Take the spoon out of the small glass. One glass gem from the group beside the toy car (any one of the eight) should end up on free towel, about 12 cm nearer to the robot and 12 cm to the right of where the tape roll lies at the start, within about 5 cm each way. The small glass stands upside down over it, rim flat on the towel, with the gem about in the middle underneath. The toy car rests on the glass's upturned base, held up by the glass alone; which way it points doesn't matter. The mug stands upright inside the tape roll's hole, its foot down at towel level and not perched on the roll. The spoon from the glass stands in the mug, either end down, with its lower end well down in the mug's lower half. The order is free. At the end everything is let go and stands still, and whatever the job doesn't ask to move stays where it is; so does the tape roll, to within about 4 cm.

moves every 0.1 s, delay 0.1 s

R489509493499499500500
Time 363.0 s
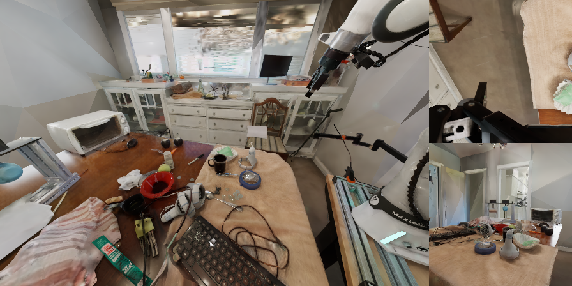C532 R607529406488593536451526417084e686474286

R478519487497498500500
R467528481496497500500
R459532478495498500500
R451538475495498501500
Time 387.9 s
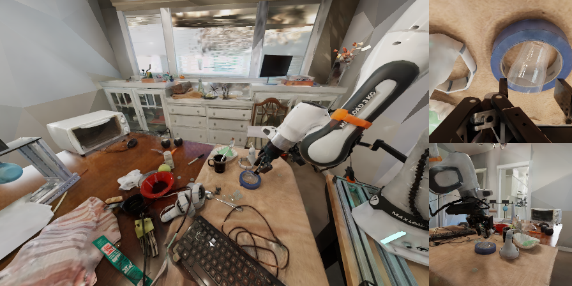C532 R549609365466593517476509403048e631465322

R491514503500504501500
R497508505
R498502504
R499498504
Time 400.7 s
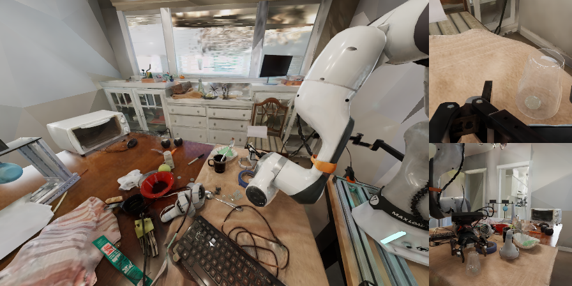C532 R586617373561536570574502433074e597485330

R468461476495507507500
R458468477491512513500
R451474477489515517500
R444482478486517521500
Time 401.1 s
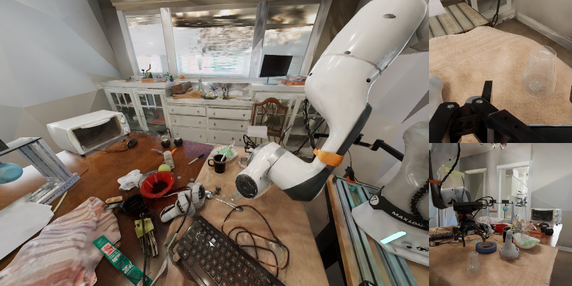C532 R574609367561546565569509428074e602480326

R440490480485518524500
R439496482484519526500
R440499483484519526500
R439500482484520526500
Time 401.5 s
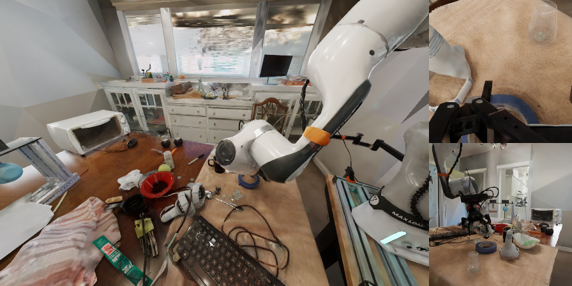C532 R555606361556568548553516416074e605478326

R439499481484520527500
R438499480485520527477
R438499479485520527477
R438499479486520527480
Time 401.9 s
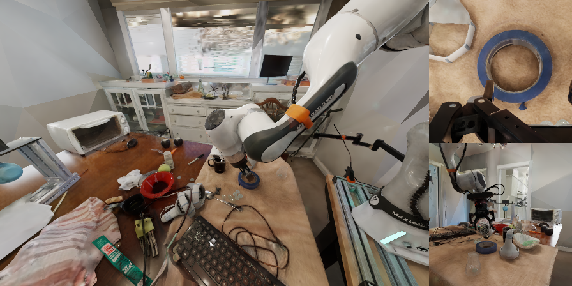C532 R535606357540588527531515406067e606478329

R438500479486520527488
R441505481486519526500
R444510482486519524500
R455520485488515519500
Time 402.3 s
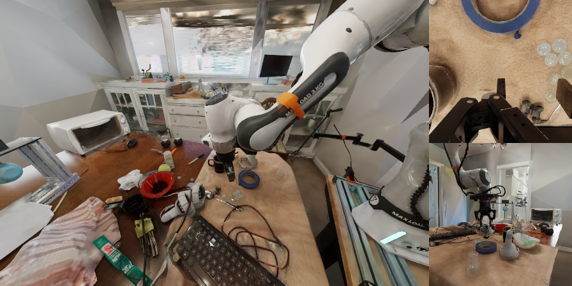C532 R516606352516598511510509401051e606478331

R465529487490512514500
R479531489493508508500
R489528491494505504500
R495518494496503502500
